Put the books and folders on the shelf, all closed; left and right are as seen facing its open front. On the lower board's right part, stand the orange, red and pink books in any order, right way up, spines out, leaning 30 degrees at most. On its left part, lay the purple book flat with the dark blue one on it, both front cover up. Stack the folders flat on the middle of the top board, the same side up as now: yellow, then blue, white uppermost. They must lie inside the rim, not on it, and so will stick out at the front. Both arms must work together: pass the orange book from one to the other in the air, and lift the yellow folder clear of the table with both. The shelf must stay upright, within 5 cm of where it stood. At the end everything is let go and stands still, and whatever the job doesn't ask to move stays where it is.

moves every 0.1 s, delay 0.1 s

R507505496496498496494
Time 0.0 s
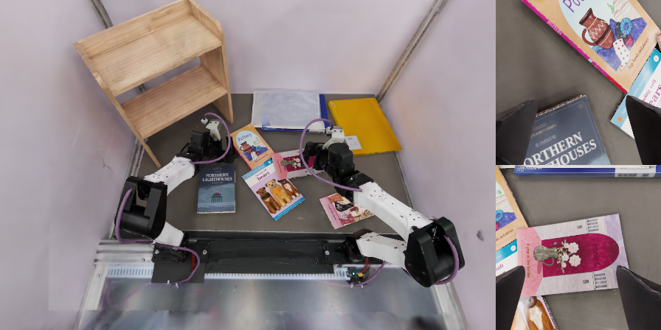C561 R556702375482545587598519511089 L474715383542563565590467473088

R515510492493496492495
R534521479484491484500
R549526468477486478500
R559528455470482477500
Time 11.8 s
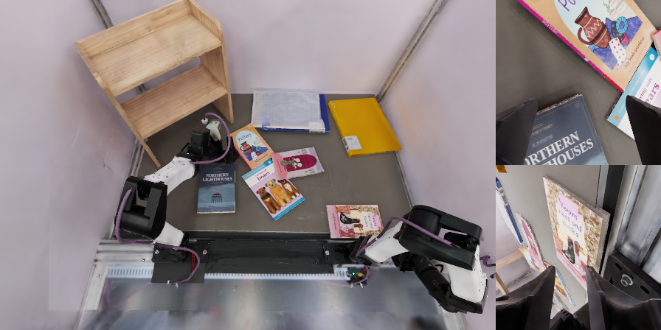C561 R617720298502562578499578438030 L476714382546562563589464471088

R497530509504500501500 L550424507508524458460
R497528510505500501500 L557406507511531454460
R499523513506500500500 L560394503516539455464
R500520515506500499500 L558389496519544459491
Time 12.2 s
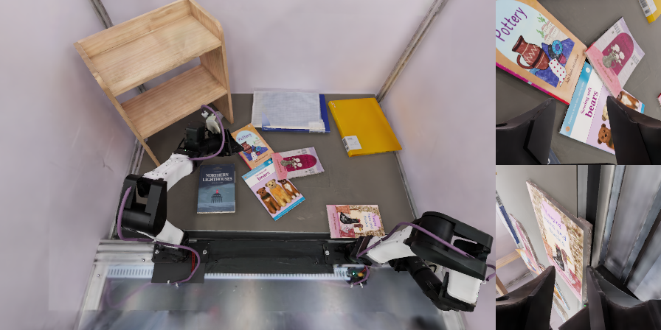C561 R617727299500561579498579439030 L486702383571544556569440460050

R500516518505501498500 L552388487525546466495
R500514519504502499500 L548387481530547472500
R500512520503502499500 L542392475535543479500
R500513519 L539399470539539483500
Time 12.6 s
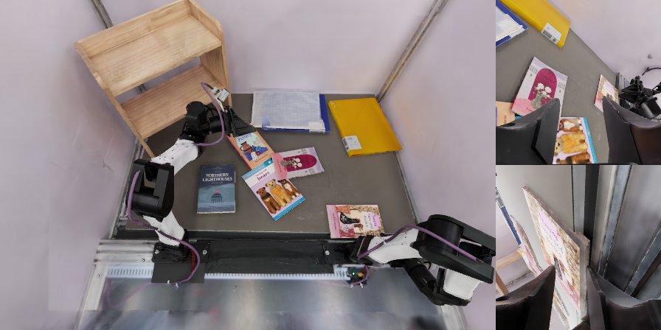C561 R617731303499558581498581442030 L503670386597500524518434427042

R501512517 L530416470536530487500
R501510515 L523431473533522489500
R501508512 L515452479524514492500
R501507511 L511465484517509493500
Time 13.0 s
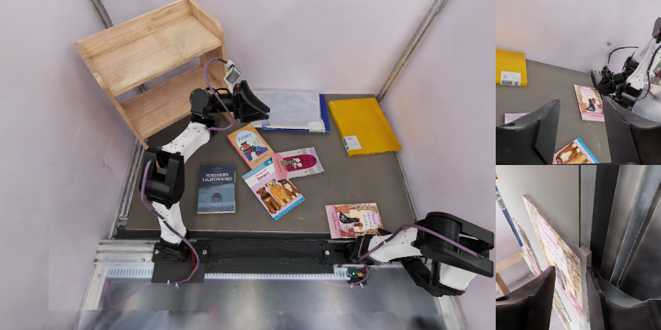C561 R617733308499558582497582442029 L513646380598484490485464408042

R501507509500501498494 L506479490509505495500
R500507508501501498494 L504488495504503497500
R499508505501501498483 L503493499
R499509504502501498487 L503494500
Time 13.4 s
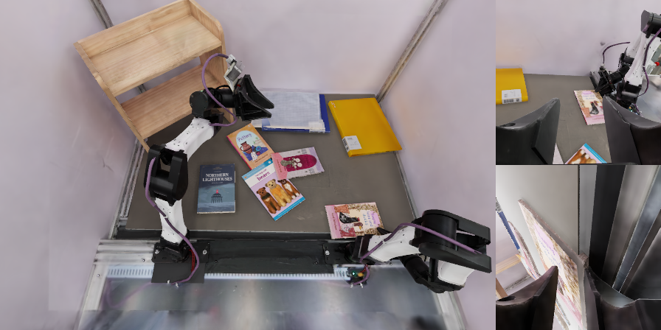C561 R617734309499560580498580440023 L515640377597481483478475406042

R499508504503501498479 L504494501
R499506505505502499484 L504494501
R499505505504502498485 L504495501
R499503505504501498485 L503497501
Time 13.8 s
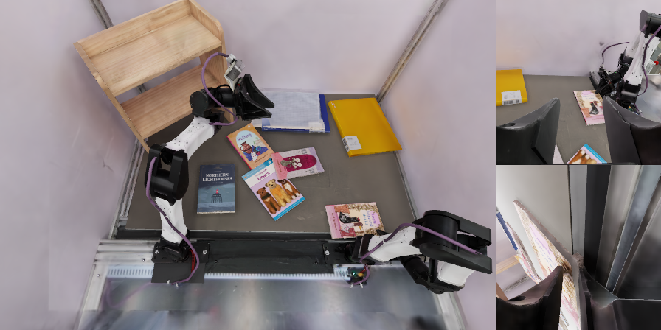C561 R617735308499560580497580440015 L515639376596481482477476405042

R499499505503500498490 L502499502
R499495505503500498490 L501500503
R499492505507500498490 L500499503
R499489505511500498490 L500499502
